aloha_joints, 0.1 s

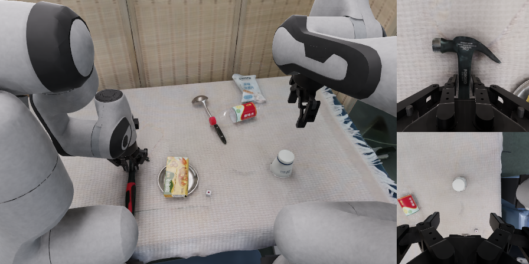R joints -1 -40 0 -153 0 112 45, 333 -255 311, 0 0 -100, -100 2 0, 85. L joints 7 8 -8 -161 6 169 -57, 367 231 28, 0 0 -100, 8 -100 0, 23. Camera -184 25 835, 66 -3 -75, -3 -100 1
[0.119, 0.132, -0.145, -2.814, 0.109, 2.945, -1.002, 0.27, -0.017, -0.701, 0.004, -2.663, 0.005, 1.962, 0.784, 1.00]

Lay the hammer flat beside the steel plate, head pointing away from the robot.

[0.119, 0.132, -0.145, -2.814, 0.109, 2.946, -1.002, 0.00, -0.017, -0.701, 0.004, -2.663, 0.005, 1.962, 0.784, 1.00]
